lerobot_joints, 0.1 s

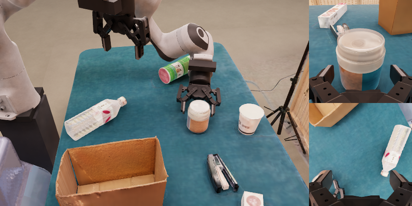R joints 5 -7 31 -124 4 118 110, 407 65 316, 1 1 -100, -87 50 0, 85. L joints 7 59 3 -81 -64 93 97, 629 130 48, -17 -92 -36, -99 17 3, 85. Camera 466 -561 660, 2 77 -63, 100 -4 -1
{"right_j1.pos": 5.4, "right_j2.pos": -7.2, "right_j3.pos": 31.1, "right_j4.pos": -123.8, "right_j5.pos": 4.2, "right_j6.pos": 117.7, "right_j7.pos": 109.6, "right_grip.pos": 100, "left_j1.pos": 6.8, "left_j2.pos": 58.5, "left_j3.pos": 3.0, "left_j4.pos": -81.5, "left_j5.pos": -64.1, "left_j6.pos": 92.9, "left_j7.pos": 96.5, "left_grip.pos": 100}

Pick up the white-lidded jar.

{"right_j1.pos": 5.4, "right_j2.pos": -7.4, "right_j3.pos": 31.1, "right_j4.pos": -124.1, "right_j5.pos": 4.3, "right_j6.pos": 117.8, "right_j7.pos": 109.5, "right_grip.pos": 100, "left_j1.pos": 5.2, "left_j2.pos": 58.8, "left_j3.pos": 2.1, "left_j4.pos": -83.3, "left_j5.pos": -65.5, "left_j6.pos": 96.8, "left_j7.pos": 98.6, "left_grip.pos": 100}
